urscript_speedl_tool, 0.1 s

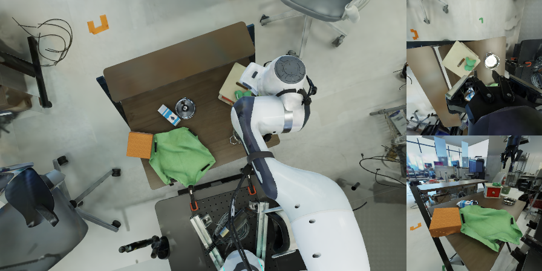R 191 870 179, 0 100 0, 20 0 -98, 50. Camera 1126, 0 100 6, 100 0 0

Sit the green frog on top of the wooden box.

speedl(in_tool([-0.002, 0.006, 0.000, 0.00, 0.00, 0.00]), a=5)
rq_move(111)
